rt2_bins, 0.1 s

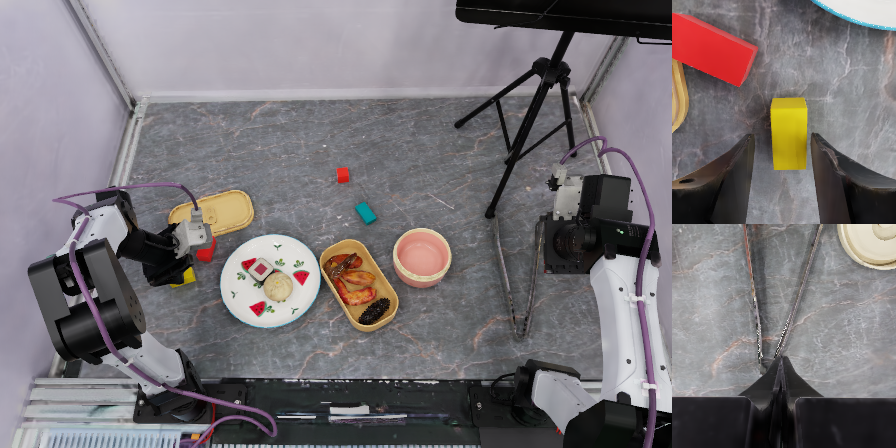R 216 -336 157, 47 0 -88, 0 -100 0, 0. L 256 361 34, 17 -44 -88, -95 -32 -2, 40. Camera -169 7 969, 49 3 -87, 1 -100 -3

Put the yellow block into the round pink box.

0 128 128 128 128 128 128 255 128 127 128 128 128 128 134
